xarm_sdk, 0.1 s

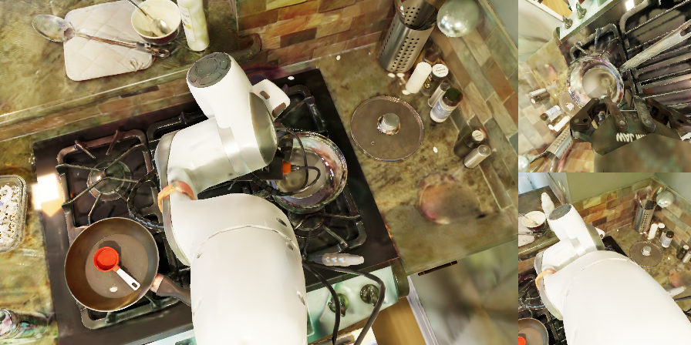R 482 -146 184, -8 -26 -96, 34 90 -27, 38. Camera 145 -30 1041, 35 -10 -93, -27 -96 0
arm.set_servo_cartesian([482.2, -145.9, 183.8, -164.5, 1.1, 159.5])
arm.set_gripper_position(368)

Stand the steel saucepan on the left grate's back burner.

arm.set_servo_cartesian([494.2, -133.1, 157.1, -158.8, -0.2, 159.2])
arm.set_gripper_position(369)
